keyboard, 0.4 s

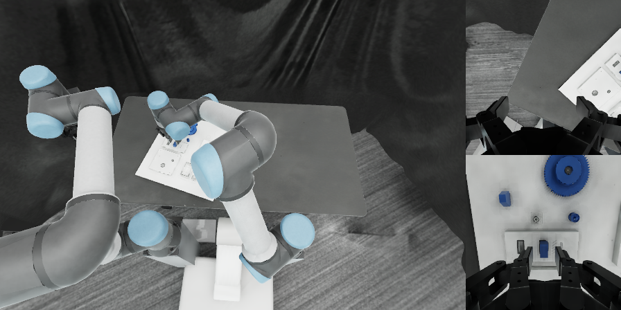R -267 998 599, 0 100 0, 95 0 -32, 30. L -521 783 493, 0 100 0, 91 0 41, 85. Camera 1056, 1 89 46, 100 -1 0

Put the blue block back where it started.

R> f18 s1 L> x1
